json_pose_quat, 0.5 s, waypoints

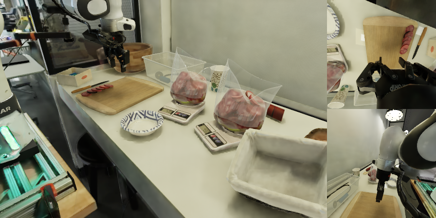R 465 138 146, 8 15 -98, -13 98 14, 66. Camera 1 -667 416, 59 66 -47, 73 -68 -3
{"arm": {"position": [0.465, 0.138, 0.146], "rotation": [0.047, -0.062, 0.994, 0.074], "gripper": 0.066}}

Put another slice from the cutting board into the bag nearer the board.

{"arm": {"position": [0.471, 0.264, 0.070], "rotation": [0.057, -0.034, 0.996, 0.065]}}
